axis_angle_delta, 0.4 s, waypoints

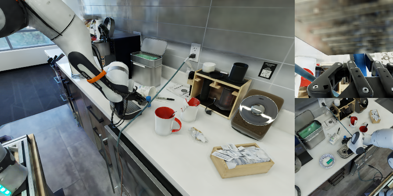R 681 -40 36, 76 -19 -62, 24 97 0, 28. Camera 241 -588 511, 53 66 -54, 78 -62 1

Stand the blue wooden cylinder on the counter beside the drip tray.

position: -0.8 0.4 -0.5; rotation: 0.26 0.67 0.70 1.4; gripper: 0.0
